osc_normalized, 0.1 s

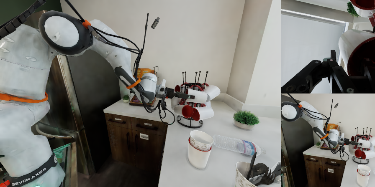R 760 -226 262, 64 -75 -16, 74 66 -16, 35. Camera 194 -479 446, 56 79 -26, 81 -59 -5

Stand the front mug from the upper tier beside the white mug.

[0.000, 0.000, 0.000, 0.000, 0.000, 0.000, 0.20]
